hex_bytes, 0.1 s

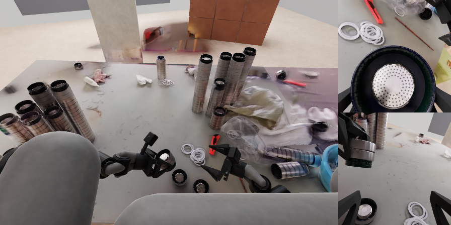R 146 580 323, -87 12 49, 47 -16 87, 85. L -17 606 311, 82 53 22, 51 -48 -71, 68. Base. Camera 771, 0 72 69, 100 0 0

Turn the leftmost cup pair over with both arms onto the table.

87286480C8038D27C50BF8C582680A781865764708800800800
